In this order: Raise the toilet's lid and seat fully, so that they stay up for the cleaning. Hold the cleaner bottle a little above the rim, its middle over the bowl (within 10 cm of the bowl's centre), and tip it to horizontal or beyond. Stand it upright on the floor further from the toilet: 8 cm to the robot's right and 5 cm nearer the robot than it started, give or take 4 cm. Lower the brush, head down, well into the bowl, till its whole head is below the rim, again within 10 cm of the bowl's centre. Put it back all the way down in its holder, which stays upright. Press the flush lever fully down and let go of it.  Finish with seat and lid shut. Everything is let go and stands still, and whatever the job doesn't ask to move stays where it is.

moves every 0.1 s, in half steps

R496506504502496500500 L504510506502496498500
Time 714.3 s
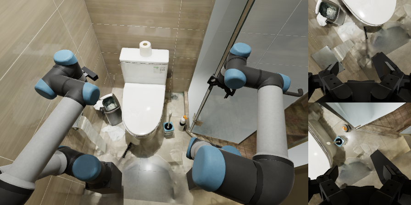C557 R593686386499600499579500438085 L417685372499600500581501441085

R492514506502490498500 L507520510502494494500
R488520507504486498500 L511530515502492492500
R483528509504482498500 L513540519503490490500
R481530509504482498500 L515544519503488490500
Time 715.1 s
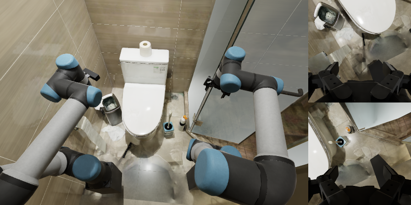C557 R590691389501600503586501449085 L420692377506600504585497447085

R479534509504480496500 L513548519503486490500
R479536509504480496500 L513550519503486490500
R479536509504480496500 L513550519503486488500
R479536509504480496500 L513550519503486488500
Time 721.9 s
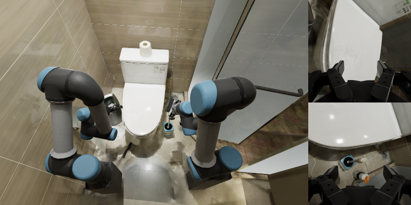C557 R536759402480587546534462586085 L440759403552566554573433511065

R473534488508474496500 L502526498503490488500
R471536488508472496500 L504528498503490488500
R469540486510470495500 L504530496503490486500
R473534488508476496500 L502526496503490488500
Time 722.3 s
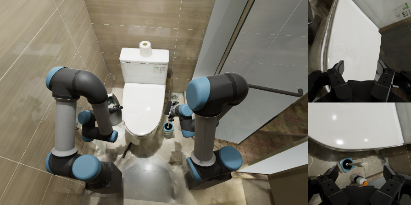C557 R533763401477585547524458588085 L440761403553562557569429513065

R473534486508476494500 L502526496503490488500
R471536486508476496500 L502528496503490488500
R469536486508474494500 L502530496503490486500
R467538488510472495500 L502532496503490486500
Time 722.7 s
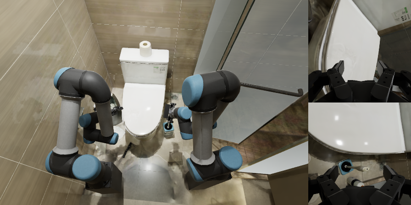C557 R530767400474584548515454588085 L441764403554559560565425514065

R473532488508476496500 L502528496501492488500
R473534488508474496500 L502528494503490488500
R473534488508474496500 L500528494503490486500
R471536488510472497500 L500530494503490484500
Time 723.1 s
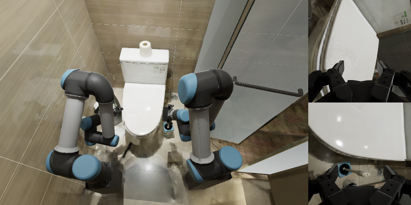C557 R527771399470582548505451587085 L441767403555555563560422516065

R469538488510472495500 L500532494503488484500
R473534488510476497500 L500530494503490486500
R473534488510476497500 L498532492503490486495
R473536486510474497500 L496532492505490484495
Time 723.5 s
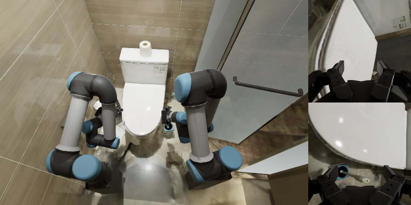C557 R524775399467581549495447585085 L441771403555550567554418517065

R471538486510474497500 L497534490505490482495
R469540484512472495500 L495536490505488482490
R473534486510476497500 L495532490505490484500
R473534484510476497500 L495534490505490482500
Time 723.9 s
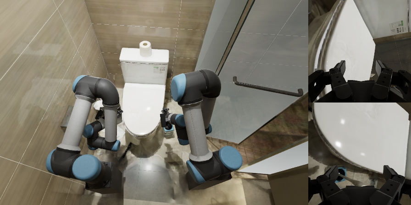C557 R520779397463579549485443581085 L440774402555544571548414517057

R473536484510476497500 L495536490505490482500
R471538484512474497500 L493538488507488480505
R471540484512472497500 L491540487507488480505
R473536484510476497500 L491536487505490482505
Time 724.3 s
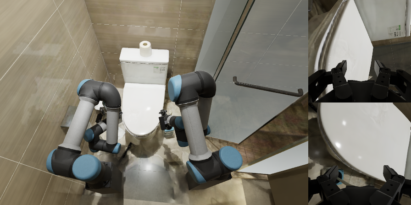C557 R517783396459577549477439576085 L440778401555538574540410516057

R473536484512476497500 L493536488505490482505
R473536482512476497500 L493536488507490480500
R473538482512474497500 L493536488507490480500
R471538482512474497500 L493538486507490478500
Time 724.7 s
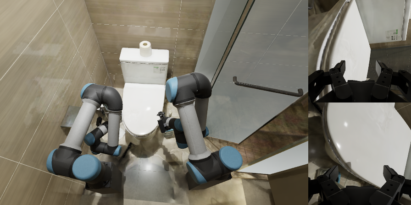C557 R514787395455575549469436570085 L439782400555531578532406514060

R473536482512476497500 L493534486507490480500
R473536482512476497500 L495534486507492480500
R475534482512478497500 L495534488507492482500
R475534484512478497500 L497532488507492482500
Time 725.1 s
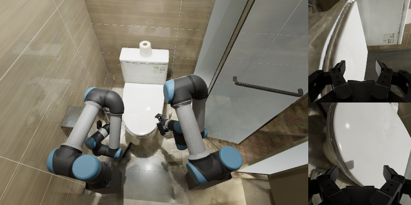C557 R511791393452573548461433563085 L438786399554523581524404512060

R477532485512480499500 L497532490505494482500
R479530485510480499500 L497528490505494484500
R481528485510482499500 L496526492505494484500
R483524487508484498500 L498522492505496488500
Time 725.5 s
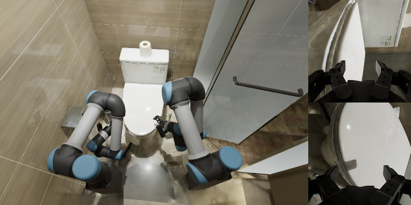C557 R508795392448571548456430556085 L438789398553517583517402510060

R485522487506486498500 L498520494503496488500
R485520489506488498500 L500518494503498490500
R487518489506488498500 L500518494503498490500
R487518489506490500500 L500516494502498492500
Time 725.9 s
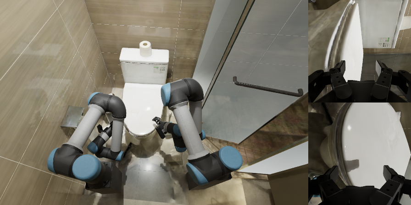C557 R507797391446570547453429552085 L438791398553514584512401508060

R489516489504490500500 L502516496502498492500
R489514491504492500500 L502514496502498492500
R491514491504492500500 L502514496502498494500
R491512491504492498500 L502512496502498494500
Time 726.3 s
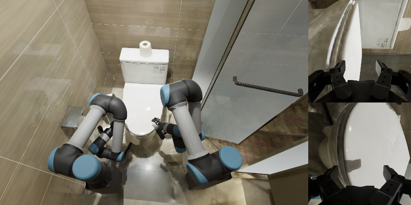C557 R506798391445569547451427549085 L438792397553510584509401507060

R493512492504492498500 L500512496
R493510492502494498500 L500510496500498494500
R493510492502494500500 L500510496
R493510492 L500510496
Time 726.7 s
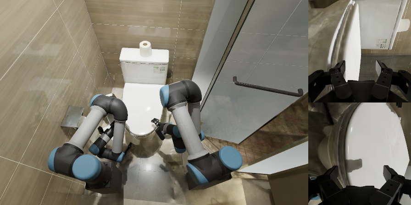C557 R505799390444568547450427546085 L438793397552509585507400506060

R494510494502494500500 L500510496500500496500
R494510494 L500510496
R494508494502494500500 L500508498500500496500
R494508494 L500508498
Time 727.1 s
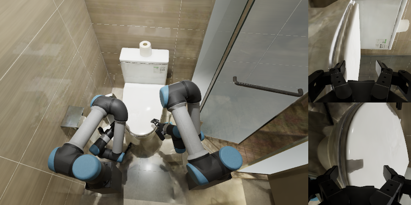C557 R504800390443568547449426544085 L438794397552507585505400505060

R494508494502494500500 L500508498500498496500
R494508494 L500508496
R494508494502494500500 L500508496502498496500
R494508494 L500508496
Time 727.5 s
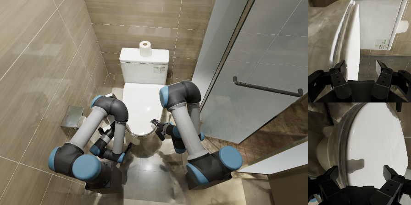C557 R504801390442567546448426543085 L438795397552506585504400505060

R496508494 L500506498
R496506494 L500504498
R498504494
R498504494
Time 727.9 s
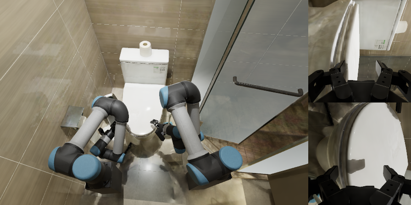C557 R503801390442567546448426542085 L438795397552505585503400504060

R498502494
R498502496
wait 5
R500502500
R500504502
R498504502
R498506504
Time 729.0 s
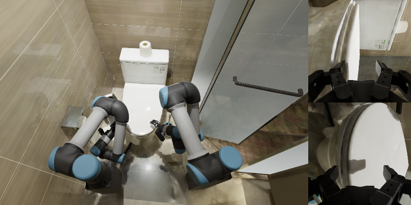C557 R503802389441567545448426542085 L438795397552505585503400504060

R498506504
R498506504
R496506504502500498500
R496508504
